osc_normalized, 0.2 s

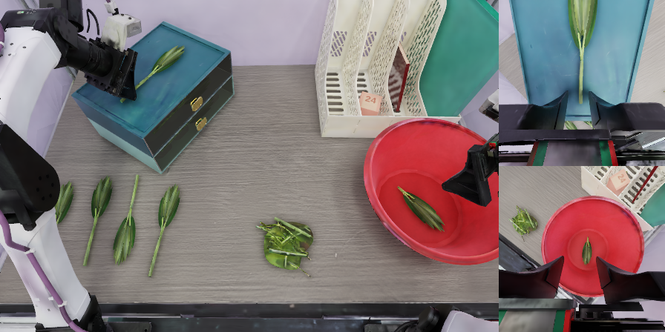R 269 -366 208, 55 47 -69, 63 -78 -3, 71. L 504 302 179, 48 -30 -82, -52 -85 1, 40. Camera -7 4 707, 50 2 -86, 1 -100 -2

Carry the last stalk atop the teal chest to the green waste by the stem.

[0.001, 0.000, 0.004, -0.005, -0.015, 0.009, -0.66, 0.000, 0.002, 0.002, 0.000, 0.000, 0.000, 0.07]
